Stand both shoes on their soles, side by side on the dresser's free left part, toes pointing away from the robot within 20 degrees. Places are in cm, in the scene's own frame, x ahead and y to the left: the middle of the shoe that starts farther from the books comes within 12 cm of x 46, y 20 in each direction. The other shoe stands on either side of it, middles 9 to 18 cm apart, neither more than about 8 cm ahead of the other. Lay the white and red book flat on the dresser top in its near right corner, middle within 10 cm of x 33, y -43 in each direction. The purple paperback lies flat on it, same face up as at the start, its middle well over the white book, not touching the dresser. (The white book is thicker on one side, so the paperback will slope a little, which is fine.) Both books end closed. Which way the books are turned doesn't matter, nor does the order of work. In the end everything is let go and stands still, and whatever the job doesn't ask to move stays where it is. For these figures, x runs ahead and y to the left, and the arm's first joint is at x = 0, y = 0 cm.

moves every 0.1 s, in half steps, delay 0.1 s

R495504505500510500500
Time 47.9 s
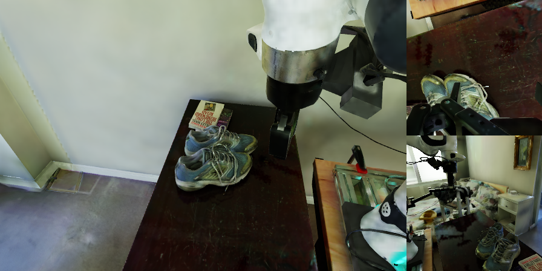C543 R539581332518597518460524411089e643490306

R487508508500520502500
R469522521501548504487
R451534532499572506487
R432546541499598506480
R418552546497612507490
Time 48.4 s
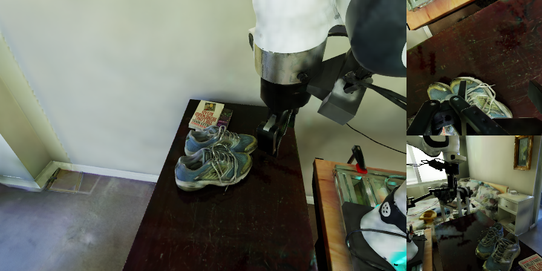C543 R536584335519597515440523423075e639489307

R408558547497620507483
R404560548499624506492
R402562548499624506487
R402562546499624506493
R404564546501626506490
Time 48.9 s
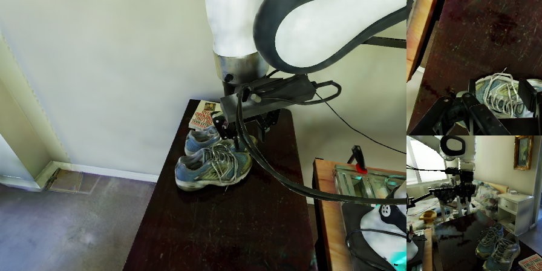C543 R523594345519598501403519485053e619486312

R404566546501626506495
R404570546503626506495
R404572548503626504500
R406576547503624504500
R406578547503624504500
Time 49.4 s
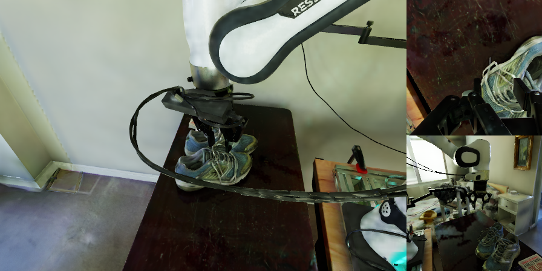C543 R508609356511599492425513565044e602487323

R416582542503610504500
R423584539503596504500
R444576529500568502500
R461566522500544500500
R474540516500524500500
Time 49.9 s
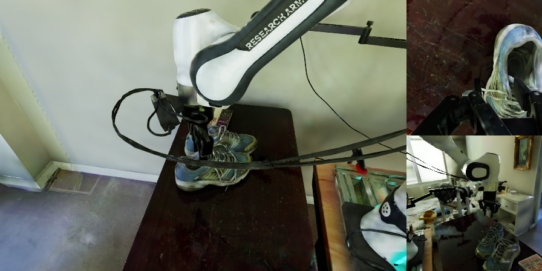C543 R498624361504599489471512595044e590492332

R480520513502512502500
R484504511502506502500
R485496510
R487494510
R489496510
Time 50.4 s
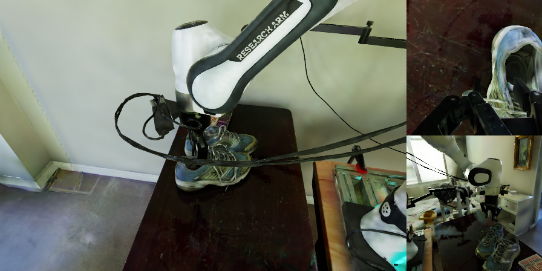C543 R496626361503599488475512596044e587493335

R491498508
R495500507
R496502503
R498504500
hold
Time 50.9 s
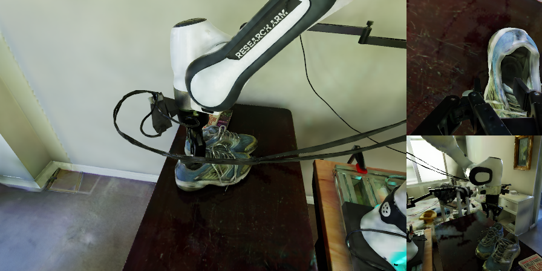C543 R495626362503599489476511596044e586494335

hold
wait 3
R499514506
R498532511
R498564511
R497590509
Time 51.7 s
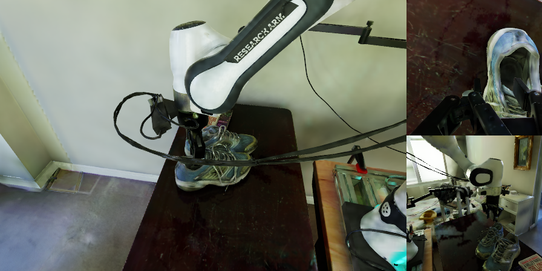C543 R495629363503599490476511596044e584495337

R498600502
R500600500
R500580498
R498558498
R496534501502502500460
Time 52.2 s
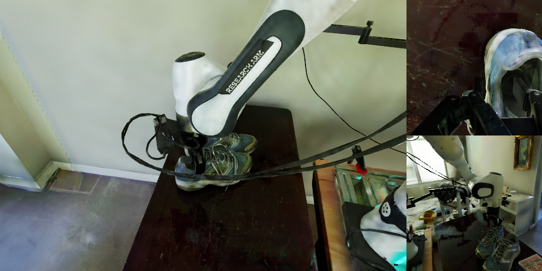C543 R495646364504599489475511596044e577501341

R494518501502502502460
R494506501502502502460
R496500501500500502470
R498498502500500500481
R501498504500500500486
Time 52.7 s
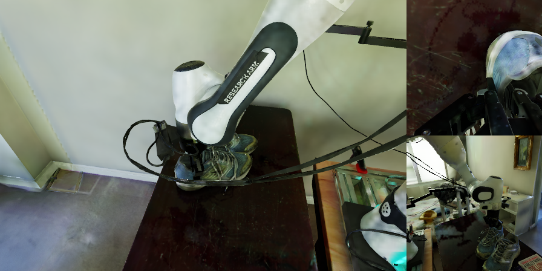C543 R495648363504599490476511596014e574502342

R499498504500500500486
R499498504500500500486
R499498504
R499498504
R499498504
R499498504
R499498504
R499498504
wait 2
R505500493
R505500491
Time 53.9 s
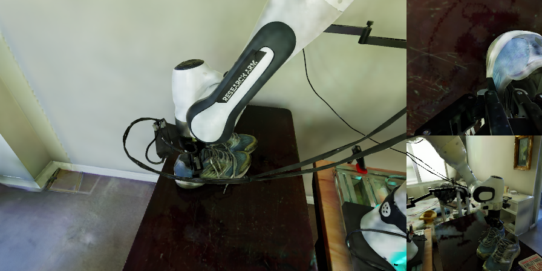C543 R494648365503599490477510597014e574503343

R505500491
R507482491
R507466491
R510440476498490500490
R516414461500482500490
R528416423500460500490
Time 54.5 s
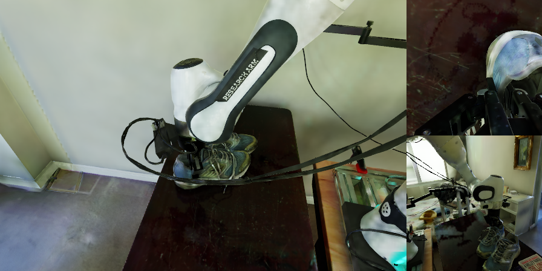C543 R493646363503599490474510596014e575502341

R543428390500444500490
R556450367500422498490
R563468362500408498490
R563478372502396498490
R560482385502388500490
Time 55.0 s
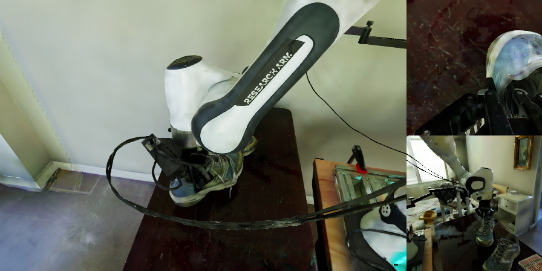C543 R496637343507599491437511577014e582496333

R556484396502384500490
R551486403502380500490
R550486405502378500490
R548488405502376500490
R546488406502374502490
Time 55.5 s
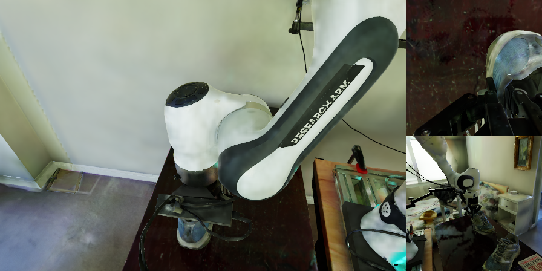C543 R503637321511599497401511513014e585493326

R544490406504374501490
R542492408503374504490
R540494407503374504490
R536498409501376504490
R532500410501378506490
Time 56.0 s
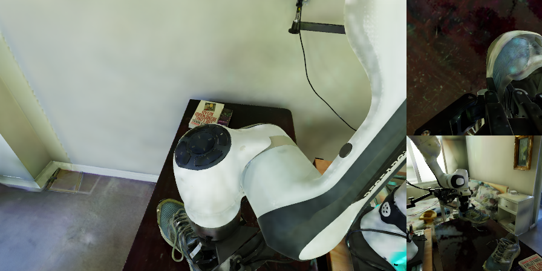C543 R510638299510599507428512431014e587492320

R525510427501400506490
R521520442501418506490
R513534468499448504490
R506548485497472505490
R501548494496488503490
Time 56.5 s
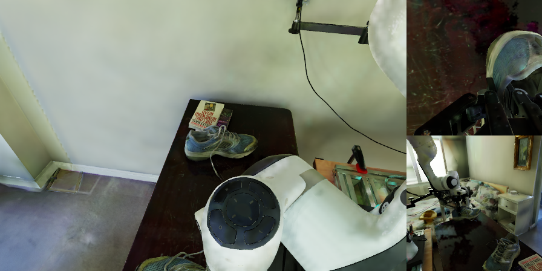C543 R514641288504599512469513406014e585492318

R498546498496496503490
R497534494496500503526
R494520491496502503526
R492510489497502505526
R494504491499502504516
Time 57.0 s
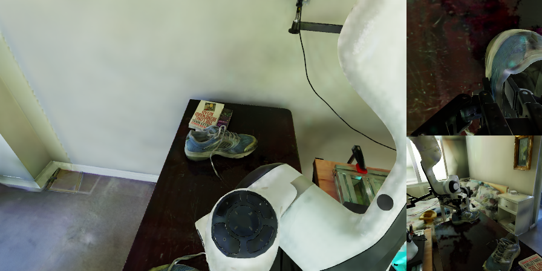C543 R514647289504599511472512405034e581494320

R497504492498502502506
R499506492
R499506494
R499506494
R501504496
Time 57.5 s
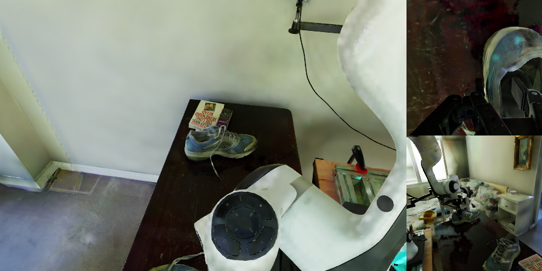C543 R514647288503599511472511405040e580495319

R502504498
hold
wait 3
R500482500
R500464500
R500424500
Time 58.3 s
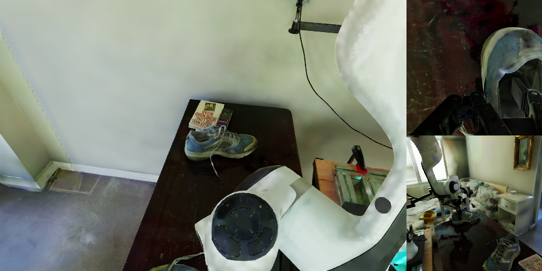C543 R514648288503599510471511405040e581494319

R502384502
R506358515502502500500
R510348527506504499500
R512374561506528499500
R510406589504550499500
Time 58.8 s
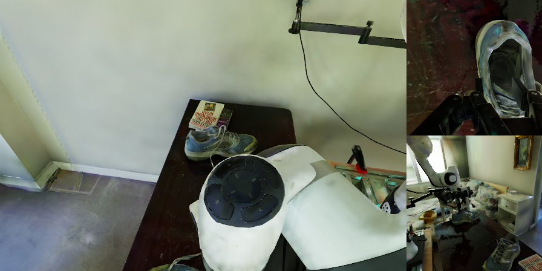C543 R511630287502600508466508406040e594489315

R507442629500578498500
R505466655498600498500
R503480668495616497500
R503484668493622497500
R501484660493624497500
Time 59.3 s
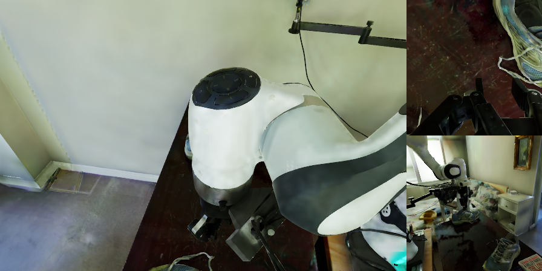C543 R507620312503600507423507437040e604487314

R497482655494624499500
R489484648494626499500
R485488644492626499500
R483496645492626499500
R479500647492624499500
